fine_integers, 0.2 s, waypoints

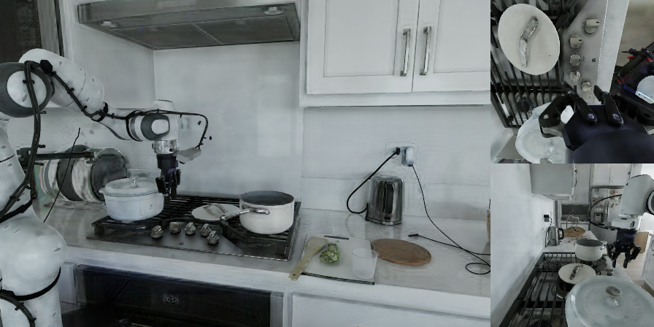R 425 236 162, 5 3 -100, -74 -67 -6, 43. Camera 63 -805 468, 54 82 -17, 83 -55 -1
42525,23552,16151,-28237,12560,-452,4350

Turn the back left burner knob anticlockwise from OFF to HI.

42859,24228,15573,-28136,12524,-365,4328
